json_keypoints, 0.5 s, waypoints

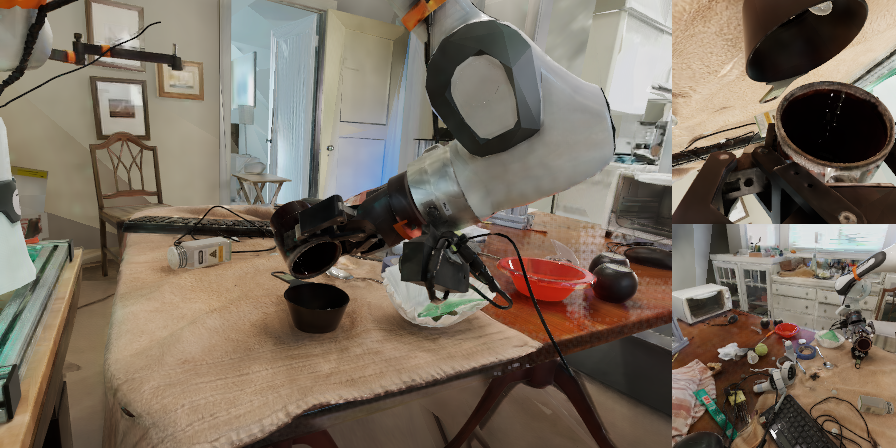R 400 -203 96, -49 70 -52, -87 -33 37, 74. Camera 199 -655 243, 46 86 -22, 89 -45 6
{"arm": {"points": [458.7, -286.7, 158.6, 440.7, -186.9, 78.9, 359.0, -218.2, 114.0]}}

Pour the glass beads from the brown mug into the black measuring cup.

{"arm": {"points": [453.8, -299.6, 146.7, 426.9, -197.3, 83.9, 377.9, -215.1, 99.4]}}
